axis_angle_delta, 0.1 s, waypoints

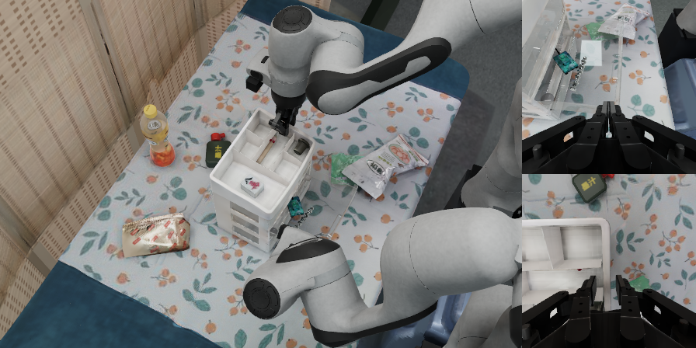R 508 -109 239, -1 0 -100, -13 -99 0, 26. L 357 132 155, -7 -63 -77, -100 3 7, 1. Camera 264 610 1327, 20 -46 -87, -92 -39 0

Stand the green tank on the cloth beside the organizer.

right position: -0.5 -1.3 6.0; rotation: 0.20 0.71 -0.68 0.3; gripper: 2.8
left position: 0.4 -2.0 1.0; rotation: 0.47 0.12 0.87 28.3; gripper: 0.0
